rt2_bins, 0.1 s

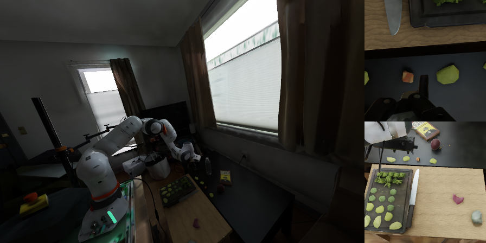R 610 160 145, 7 0 -100, 9 100 0, 60. Camera 255 -620 885, 37 90 -22, 89 -41 -18

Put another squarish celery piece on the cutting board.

0 133 127 116 128 127 127 79
